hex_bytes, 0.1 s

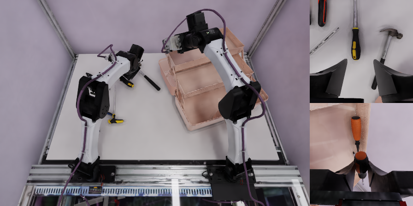R 148 583 690, -25 67 70, -22 -74 64, 29. L -162 767 627, -38 80 47, 58 -19 79, 64. Camera 858, -2 86 51, 100 2 0

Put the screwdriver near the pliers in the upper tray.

7FC7DD831820806810FFF7E07EC87580B7FF8024C8
